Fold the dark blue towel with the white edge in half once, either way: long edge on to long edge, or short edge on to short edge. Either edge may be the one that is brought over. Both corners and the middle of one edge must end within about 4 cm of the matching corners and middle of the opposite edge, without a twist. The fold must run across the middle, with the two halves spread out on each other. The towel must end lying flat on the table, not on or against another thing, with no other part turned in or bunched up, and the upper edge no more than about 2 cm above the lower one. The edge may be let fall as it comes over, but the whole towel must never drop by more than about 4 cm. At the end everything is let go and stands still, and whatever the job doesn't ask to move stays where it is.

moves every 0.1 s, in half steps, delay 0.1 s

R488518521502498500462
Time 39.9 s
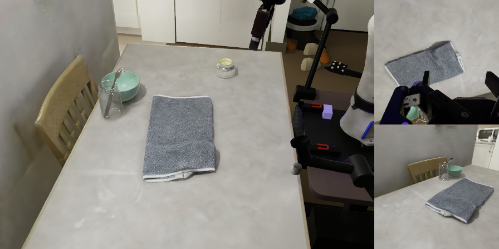C540 R544616463483598490468485406088e674545484

R475536540502494498462
R464548554502494498465
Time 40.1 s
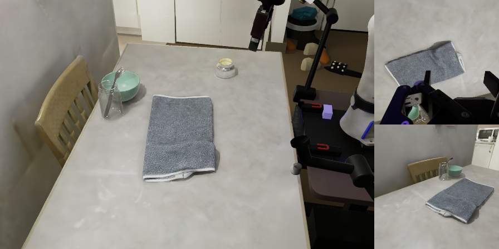C540 R543618465484598491470486406080e672545484

R464544552502494498475
R469538547504494497484
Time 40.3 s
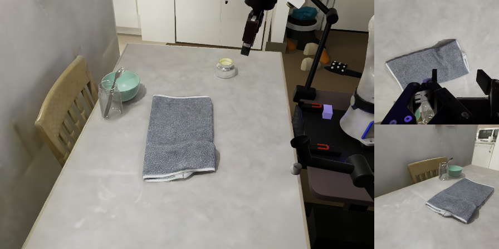C540 R539623471486599491471487405061e668544485

R469540547504494497494
R465542550502494498500
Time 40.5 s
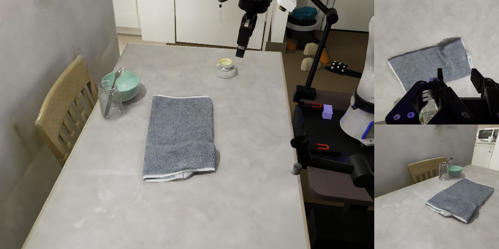C540 R536627475487599492473488404049e663543485

R467542549502494498500
R469540549502494498500
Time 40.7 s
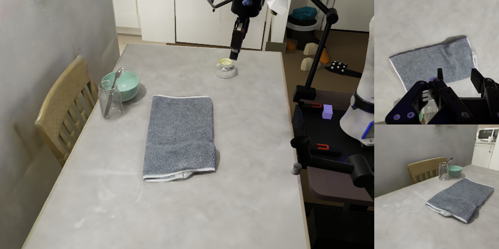C540 R533632480488599492475489404050e658542486

R469540547504494499500
R467542547504494499500
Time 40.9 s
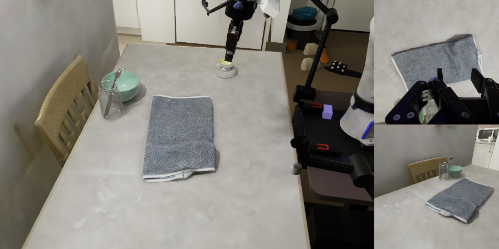C540 R530636485489599492477490403050e653541487

R467544549504494497500
R467542549502494498500
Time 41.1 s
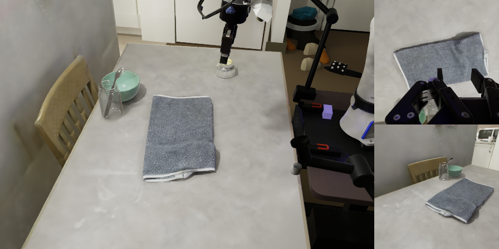C540 R527641490490599493479491403050e648541488

R467542549502494498500
R469542547502492498500
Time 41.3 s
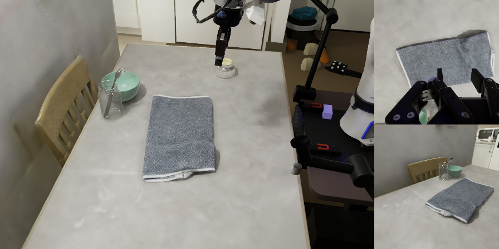C540 R524646495491599494481492402050e642542489

R469544547504492497500
R467544547504494497500
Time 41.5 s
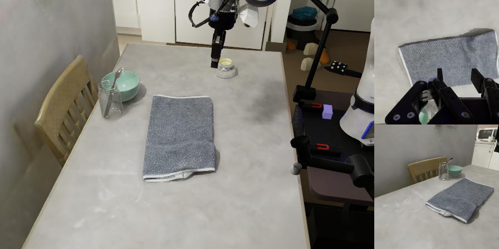C540 R521650500493600494484493402050e637542490

R469544547504494497500
R469544547502494498500
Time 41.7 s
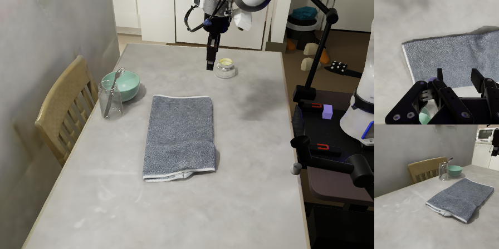C540 R518655505494600495486494401050e631544492

R469544549502494498500
R469546547502494498500
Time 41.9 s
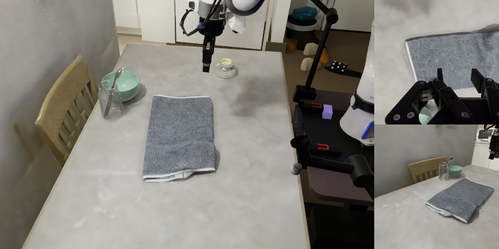C540 R515660509495600495488495401050e625545493

R468546545504494497500
R468546545504494497500
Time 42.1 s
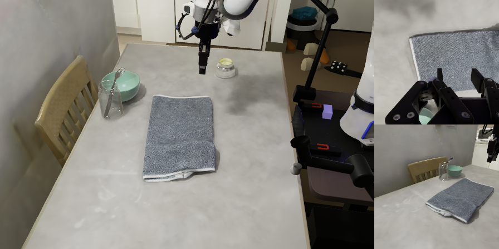C540 R512665514496600496490496401050e620547495

R471546547502494498500
R470548545502494498500
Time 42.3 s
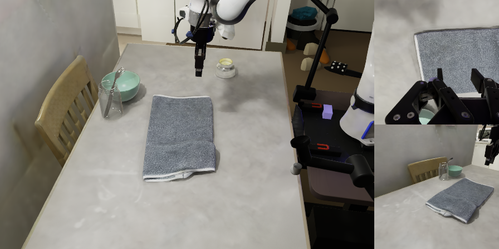C540 R509670519497600497492497400050e614550497

R470548545502494498500
R469550541504494499500
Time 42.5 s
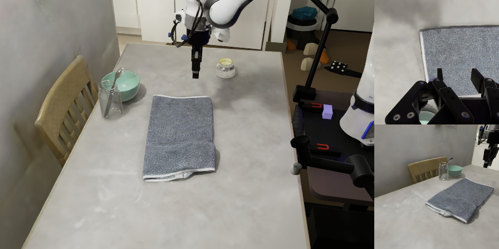C540 R507675523498600497494497400050e609553499

R470550543504494499500
R474552542504494497500
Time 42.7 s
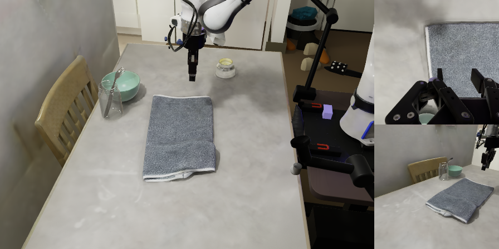C540 R504681527499600498497498400050e604556501

R473554540
R473554538
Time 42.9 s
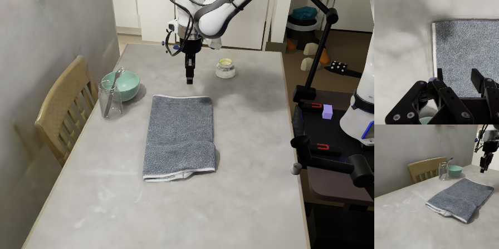C540 R502687531500600499498499400050e599560503

R476550533500498500500
R484532522
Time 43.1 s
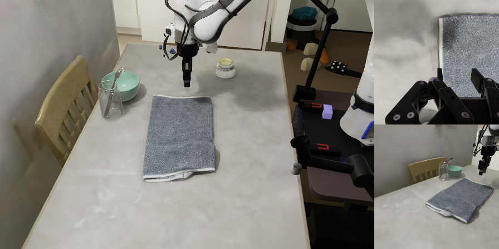C540 R499692535501600500499500400050e595564505

R488526513
R491524508
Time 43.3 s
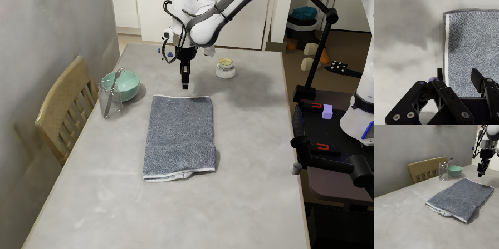C540 R498696537501600500499500400050e593567506

R491532508
R492528510
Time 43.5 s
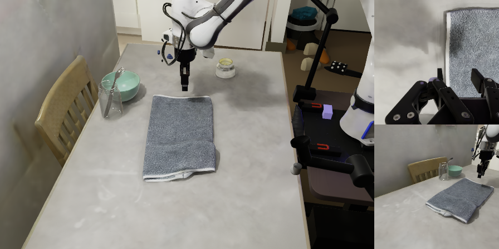C540 R498699538501600500499500400050e591568506

R493518507
R495512505
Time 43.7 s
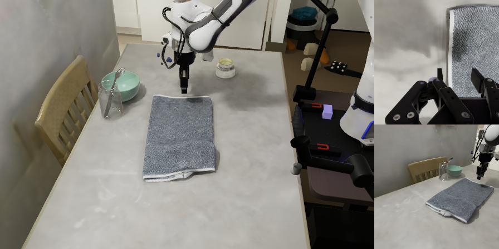C540 R497702538501600500499500400050e590570507

R495512505
R495512505
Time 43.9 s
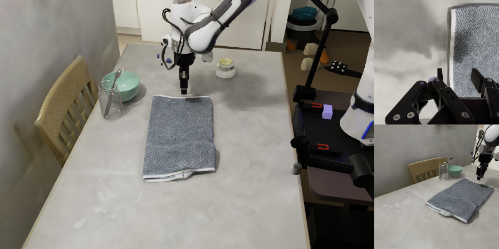C540 R497703539501600500499500400050e589571508

R495512505
R495512503
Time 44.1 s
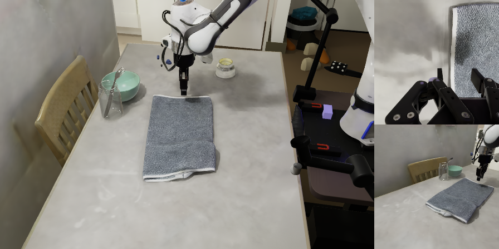C540 R497704539501600500499500400050e589572508

R494508501
R496502501
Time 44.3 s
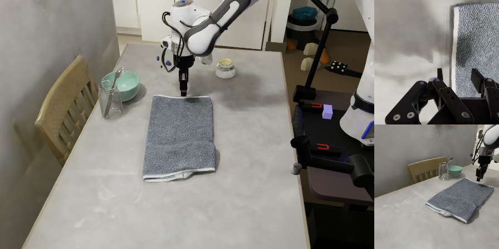C540 R496706540501600500499500400050e588573508

R498498502
R498498502
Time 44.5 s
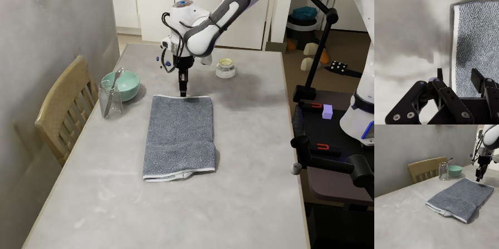C540 R496706540501600499499499400050e588573508

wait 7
R500506498
R500512498
R500516498
R498516500
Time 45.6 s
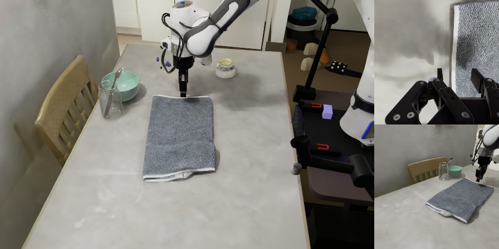C540 R496707539501600499499499400050e587573508

R498514500
R496512501
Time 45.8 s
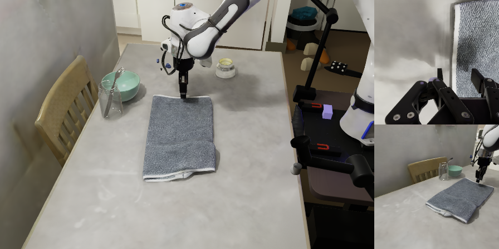C540 R496708539501600499499499400050e587574509

R496514501
R498514500
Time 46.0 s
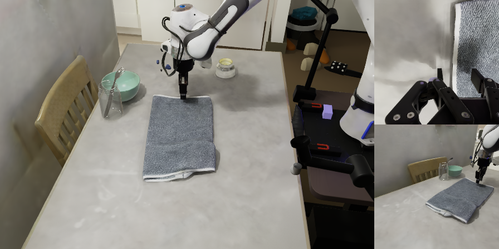C540 R496710539501600499499499400050e586575509

R498516500
R498516500
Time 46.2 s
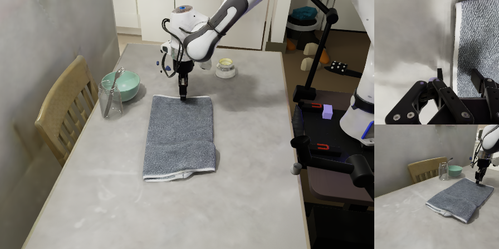C540 R496711539501600499499499400050e586576509

R498516500
R498516500
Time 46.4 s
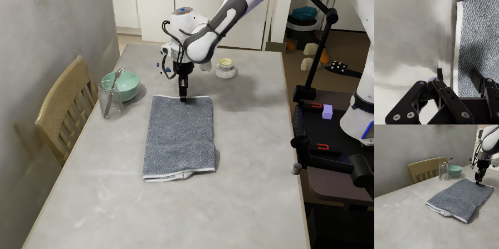C540 R496712539501600499500499400050e585577509

R498514500
R500500500
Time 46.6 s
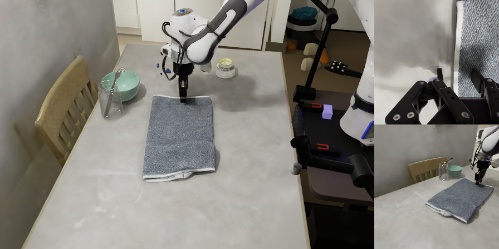C540 R496713539501600499499499400050e585577509

R500500500
hold
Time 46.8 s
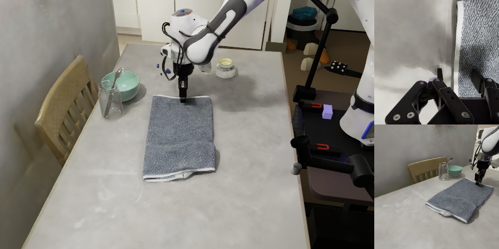C540 R496713539501600499499499400050e585577509

hold
hold
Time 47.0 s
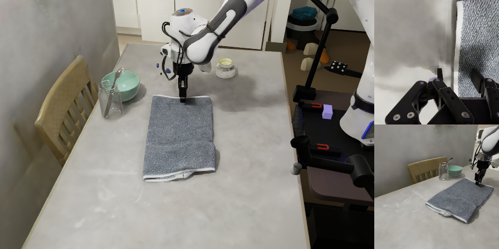C540 R496713540501600499499499400050e585577509

R502502500500500500460
R502502500500500500460
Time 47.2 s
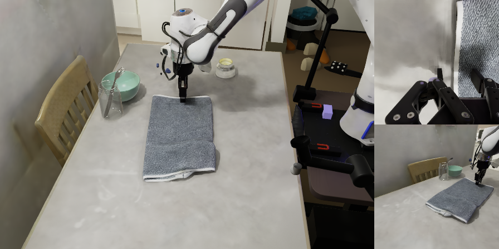C540 R496713539501600499499499400048e585577509

R502500502500500500460
R503502504500500500463
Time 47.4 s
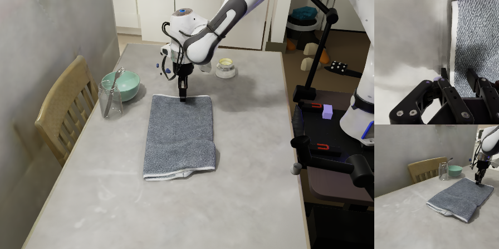C540 R496713539500600499500499400033e585577509

R503502504500500498472
R501504496500500498481
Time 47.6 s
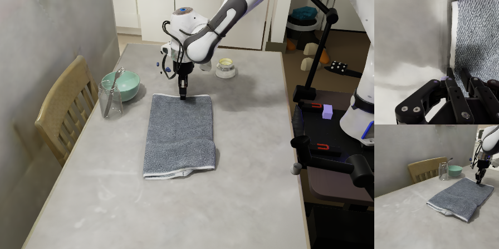C540 R496712540500600499499499400014e585577509

R501504494500500498490
R500504498500500500491
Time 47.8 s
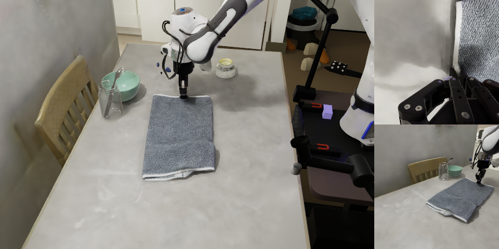C540 R496712540501600499499499400009e585577509

R500502500500500500491
hold
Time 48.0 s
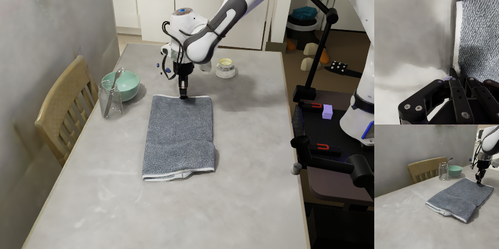C540 R496713539501600499499499400009e585577509

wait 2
R500472498502500500491
R499442496504500499491
R500404482506500499491
